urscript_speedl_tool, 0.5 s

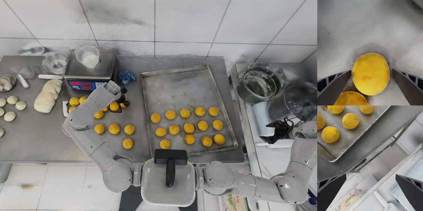R 671 980 263, -33 90 29, 65 0 76, 89. L -244 1106 523, 13 98 16, 79 0 -62, 83. Camera 1135, 1 91 41, 100 -1 0

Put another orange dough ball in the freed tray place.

speedl(in_tool([0.000, 0.000, 0.000, 0.00, 0.00, 0.00]), a=5) # right
rq_move(0) # right
speedl(in_tool([-0.004, -0.001, 0.012, 0.00, -0.01, 0.00]), a=5) # left
rq_move(87) # left
